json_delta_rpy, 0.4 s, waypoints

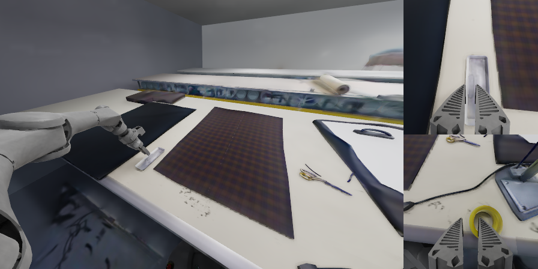R -29 -561 57, 38 -12 -92, -31 -95 -1, 46. L 648 451 54, 28 -13 -95, -42 -91 0, 28. Base. Camera 53 26 633, 82 2 -57, 1 -100 -2

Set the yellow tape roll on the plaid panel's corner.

{"right": {"position": {"x": 0.2, "y": -1.5, "z": -12.5}, "rotation": {"roll": -0.3, "pitch": 0.0, "yaw": -0.1}, "grip": 0.40}, "left": {"position": {"x": 0.0, "y": -0.1, "z": 0.0}, "grip": 0.25}}
